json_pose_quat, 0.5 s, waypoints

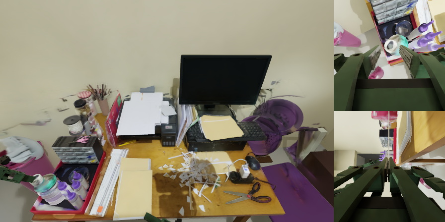R 340 76 62, 44 90 2, 0 2 -100, 1. L 442 569 196, 33 -11 -94, -31 -95 0, 49. Base. Camera 110 0 802, 78 0 -63, 0 -100 0
{"right": {"position": [0.340, 0.076, 0.062], "rotation": [0.695, -0.683, 0.160, -0.161], "gripper": 0.001}, "left": {"position": [0.442, 0.569, 0.196], "rotation": [0.028, 0.972, -0.155, 0.174], "gripper": 0.049}, "base": [0.000, 0.000, 0.000]}

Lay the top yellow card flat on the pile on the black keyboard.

{"right": {"position": [0.390, 0.066, 0.141], "rotation": [0.728, -0.612, 0.213, -0.225], "gripper": 0.000}, "left": {"rotation": [0.028, 0.972, -0.155, 0.173], "gripper": 0.051}}
